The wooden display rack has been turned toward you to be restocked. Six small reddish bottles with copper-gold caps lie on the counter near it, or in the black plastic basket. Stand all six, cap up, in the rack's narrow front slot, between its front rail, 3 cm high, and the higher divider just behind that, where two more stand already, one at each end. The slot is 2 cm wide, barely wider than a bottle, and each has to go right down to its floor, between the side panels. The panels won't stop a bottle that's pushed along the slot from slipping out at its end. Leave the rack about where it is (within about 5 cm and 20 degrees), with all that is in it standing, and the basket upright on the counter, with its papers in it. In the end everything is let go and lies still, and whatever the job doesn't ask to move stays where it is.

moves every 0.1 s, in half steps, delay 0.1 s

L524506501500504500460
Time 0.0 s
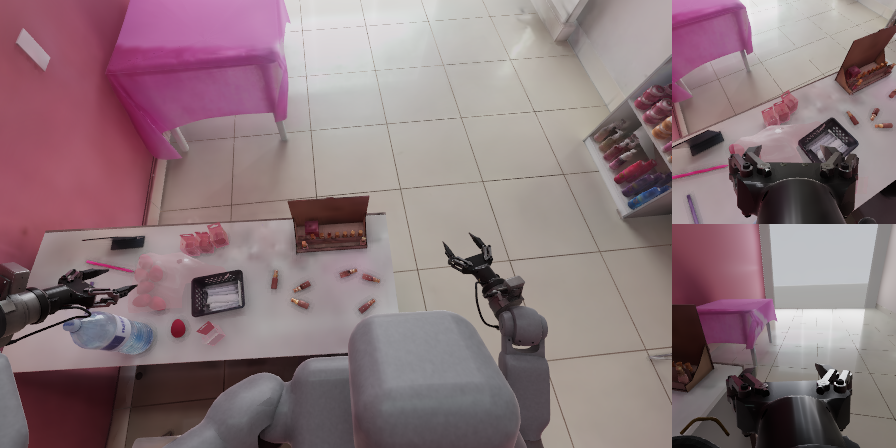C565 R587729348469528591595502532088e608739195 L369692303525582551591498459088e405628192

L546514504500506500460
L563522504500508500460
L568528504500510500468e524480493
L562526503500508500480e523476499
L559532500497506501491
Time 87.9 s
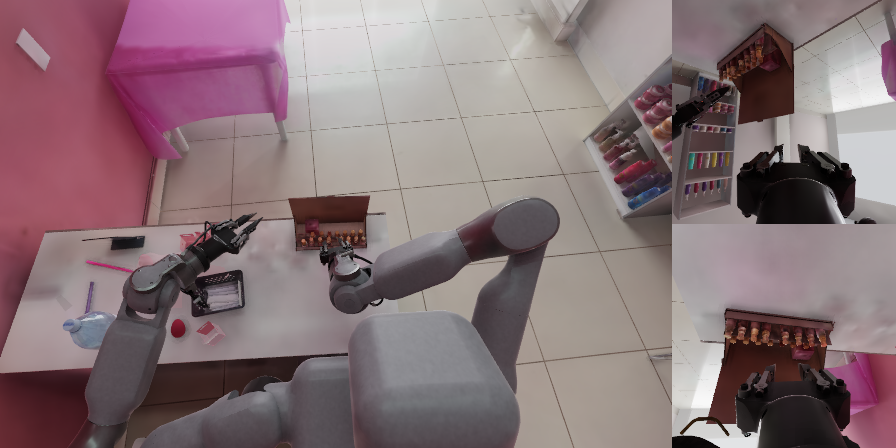C565 R492728343481571568403499474034e582634314 L447693347560531574422499563021e382689204

hold
hold
hold
hold
hold
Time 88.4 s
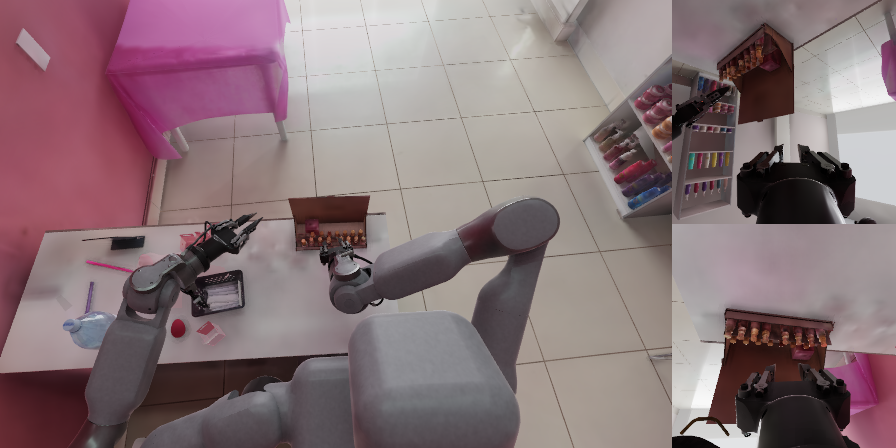C565 R492728343481571568403499474034e582634314 L447693347560531574422499563021e382689204

done
